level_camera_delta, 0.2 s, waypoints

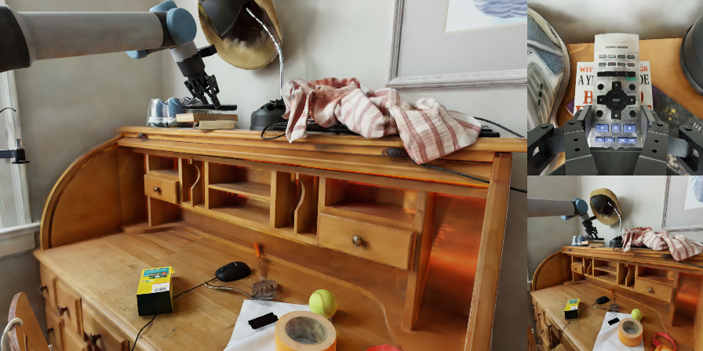R -175 -64 1006, 37 84 39, 73 0 -68, 47. Camera 442, 0 17 99, 100 -1 0

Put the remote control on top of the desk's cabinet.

R500500498500500500460
